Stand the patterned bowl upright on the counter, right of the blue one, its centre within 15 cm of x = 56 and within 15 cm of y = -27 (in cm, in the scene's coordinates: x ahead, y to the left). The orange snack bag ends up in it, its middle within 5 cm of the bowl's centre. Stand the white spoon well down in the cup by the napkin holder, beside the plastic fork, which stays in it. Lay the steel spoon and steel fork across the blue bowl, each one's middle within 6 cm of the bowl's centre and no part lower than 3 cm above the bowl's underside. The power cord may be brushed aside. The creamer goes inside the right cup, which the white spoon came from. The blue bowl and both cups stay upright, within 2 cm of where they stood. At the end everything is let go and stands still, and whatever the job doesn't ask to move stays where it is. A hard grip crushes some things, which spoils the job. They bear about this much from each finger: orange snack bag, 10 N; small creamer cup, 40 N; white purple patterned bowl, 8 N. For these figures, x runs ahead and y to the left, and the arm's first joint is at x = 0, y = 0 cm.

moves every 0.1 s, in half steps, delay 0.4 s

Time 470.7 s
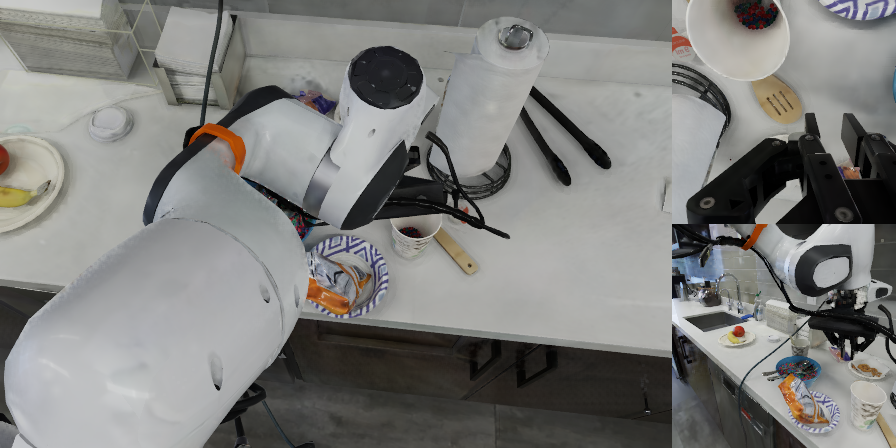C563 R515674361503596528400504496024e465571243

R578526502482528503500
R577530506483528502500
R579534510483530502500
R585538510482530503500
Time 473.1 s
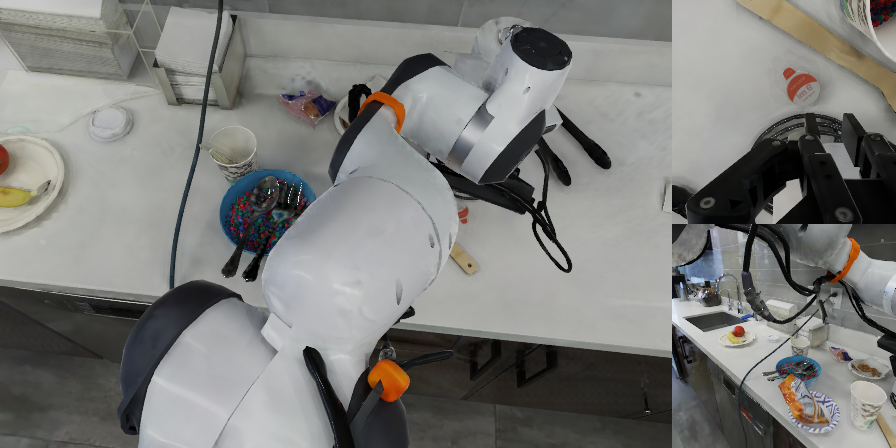C563 R554691366498600509408495539024e486598266

hold
hold
hold
hold
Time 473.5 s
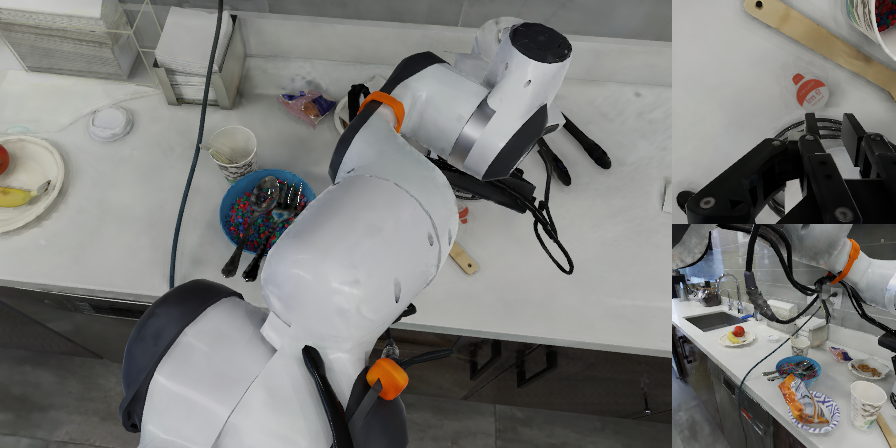C563 R555691365500600505410497543024e486598266

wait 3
R499526502502498501520
R500554503502498501520
R502572504502498501517
R504580508503498500507
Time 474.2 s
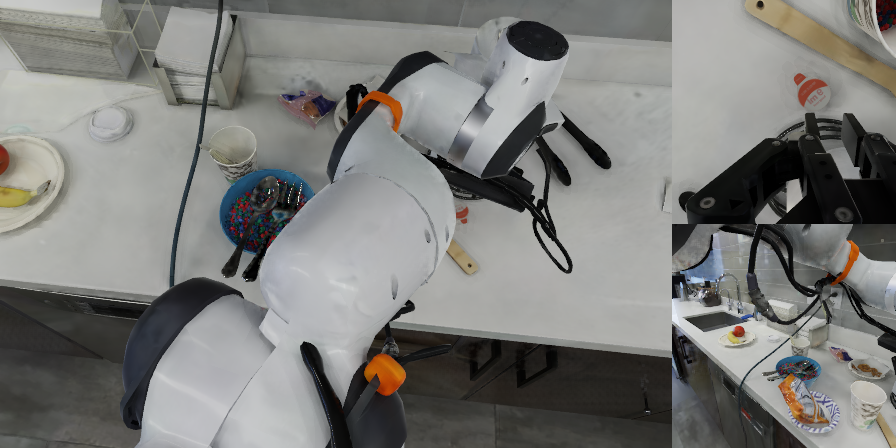C563 R555691365501600504410499544024e486599267

R504560511
R504550511507498498500
R503540513507498498500
R503534513507498498500
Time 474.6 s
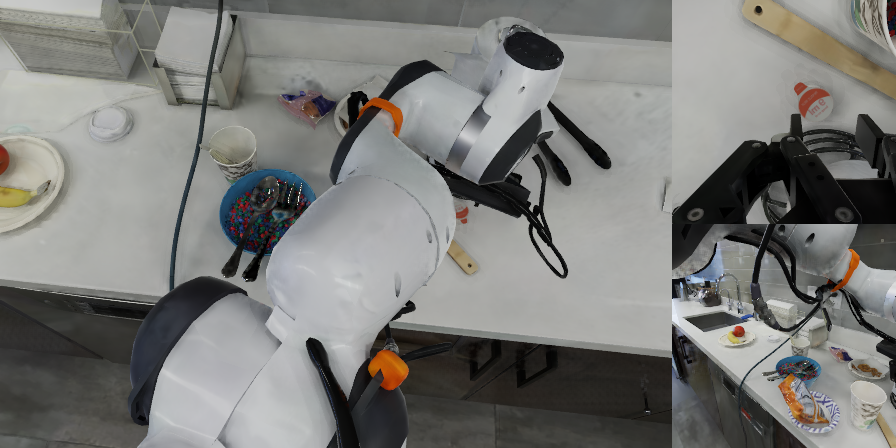C563 R555697364499600502410498544044e487601268

R501526511506498499500
R500524510506498499500
R501522511507498498500
R503522513507498498500
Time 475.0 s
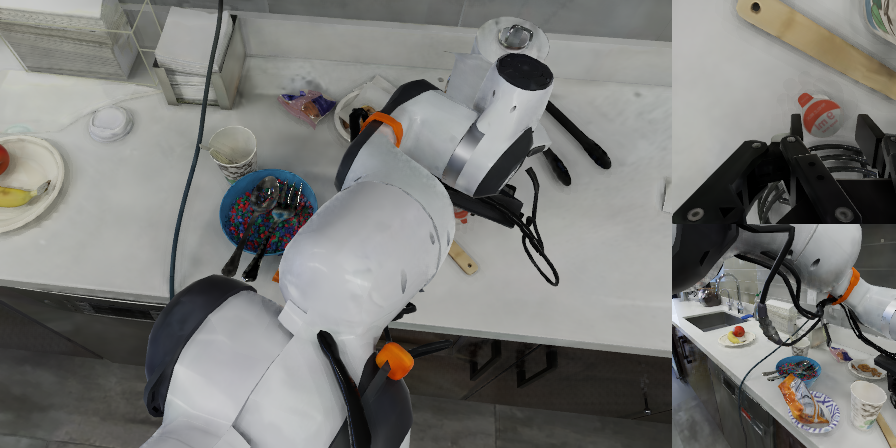C563 R556705364500600502410499544044e488604270

R500522513507498498500
R500524513507498498500
R500524513507498498500
R500518510506498499500
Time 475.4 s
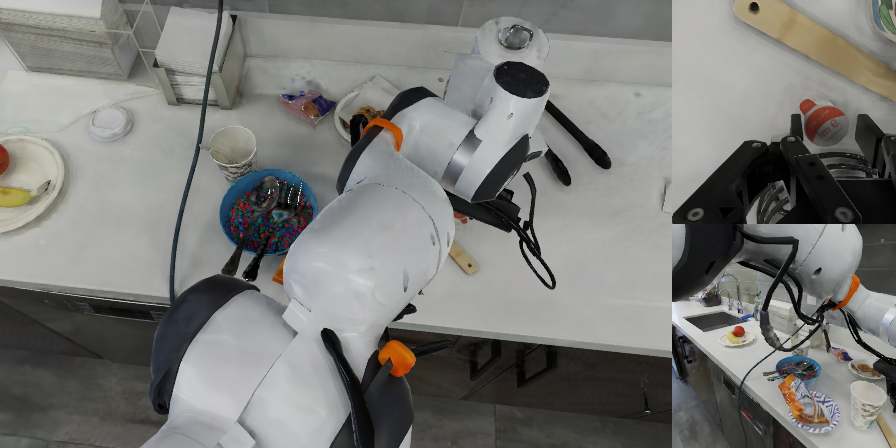C563 R556708364499600502410499544044e489606270

R500512510506498499500
R500506510506498499500
R501504511507498498500
R501502511507498498500
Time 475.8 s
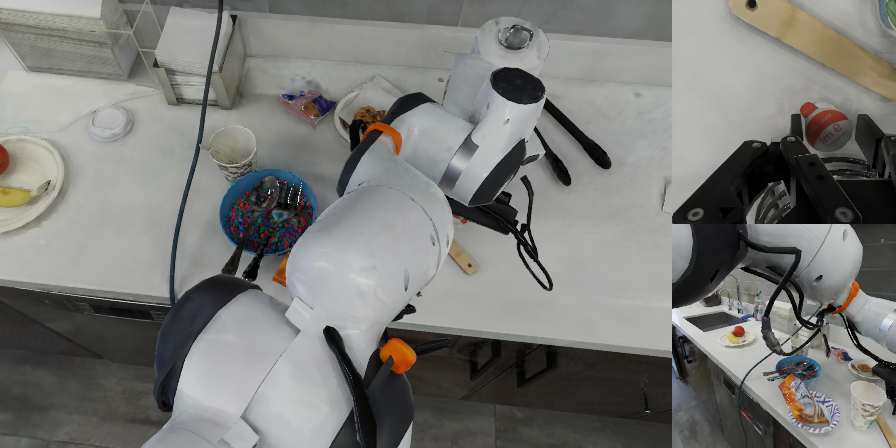C563 R556711365500600502410499544044e489607271

R501502511507498498500
R499504507
R497504503
R496504499
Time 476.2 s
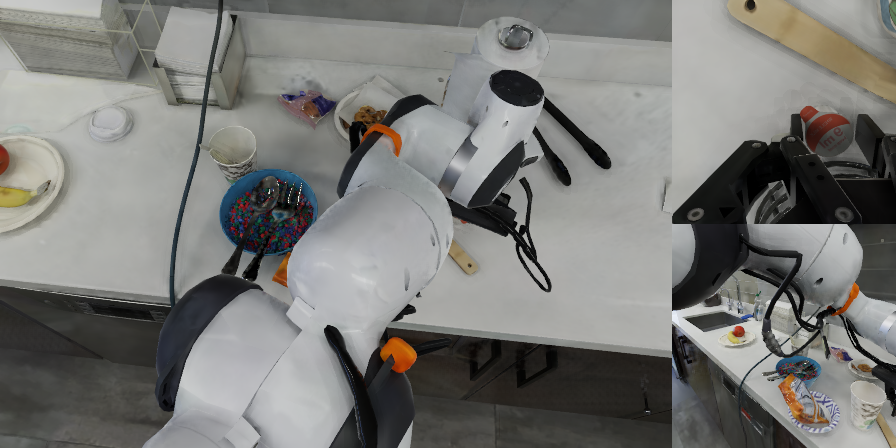C563 R555712364500600502410499544044e489607271

R497502497
R498500496
R498496496
R498496496
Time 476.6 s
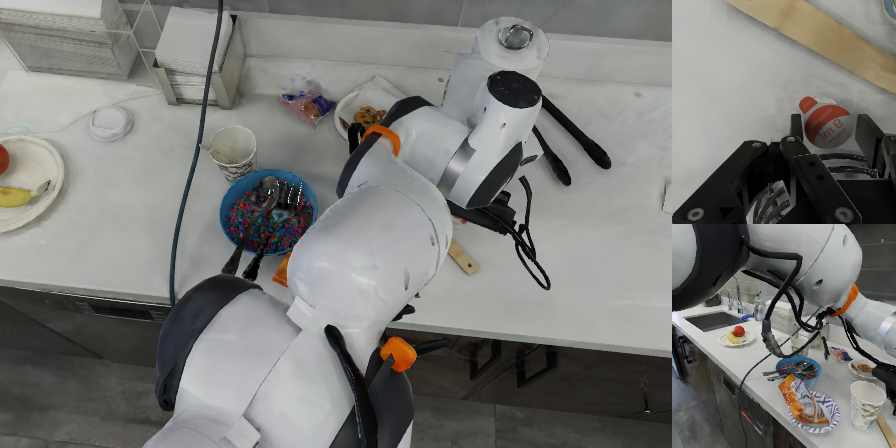C563 R556713366501600504410499543044e489608271

R498494496
R497494497
R497494497
R496496499
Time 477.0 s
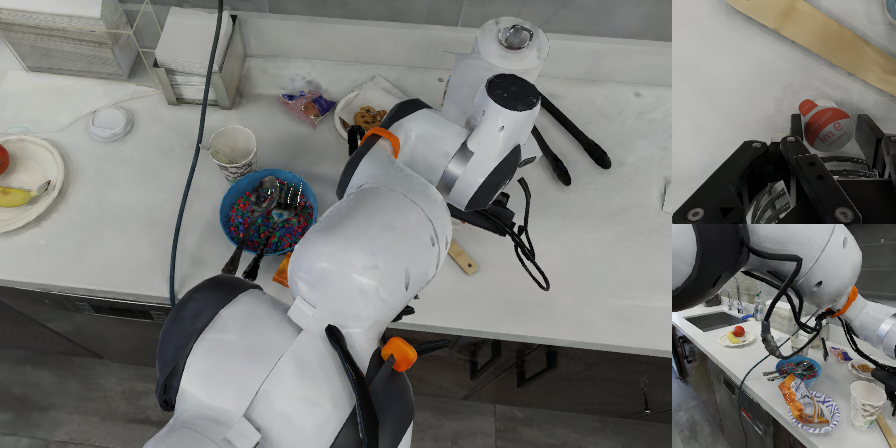C563 R556713366501600505410499543044e489608271

R496496499
hold
R498500499499500502460
R500502500499500502460
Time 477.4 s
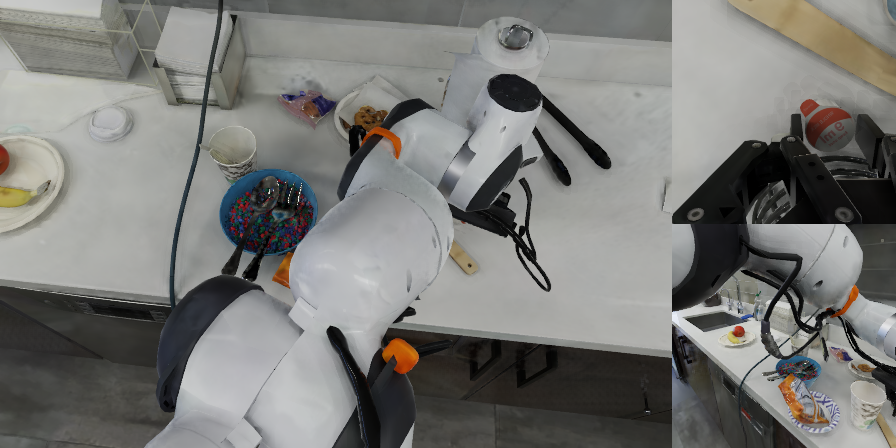C563 R556713366501600505410499543044e489607271

R500502500499500502460
R501502498499500502470
R501502498499500502473
R501502498499500502473
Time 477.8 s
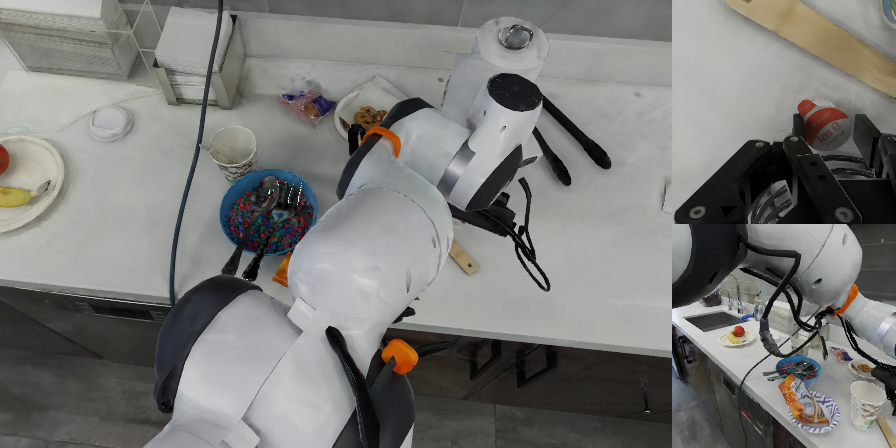C563 R556712366501600505410498543035e489607271

R500502500500500500473
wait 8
R500462497
R500424497
R499386494
R501358493
R496340489
R493336484
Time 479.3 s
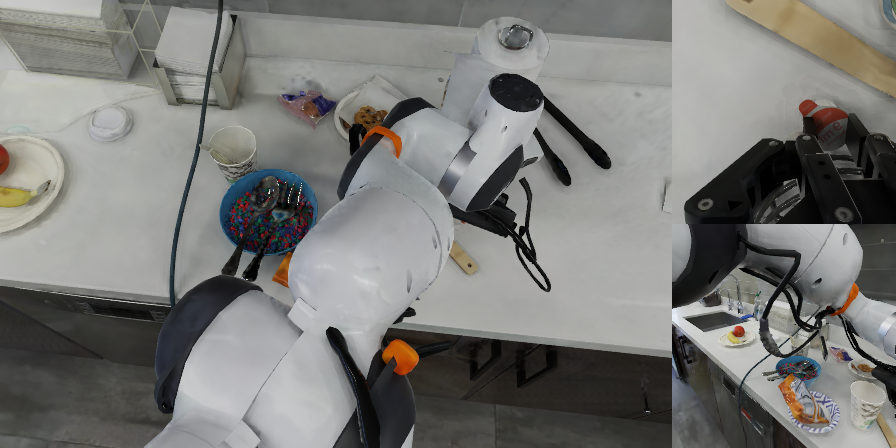C563 R556712366500600505410498543027e489606270

R469376472496502499490
R448418460494502501490
R446460461493502499490
R433486453491504498490
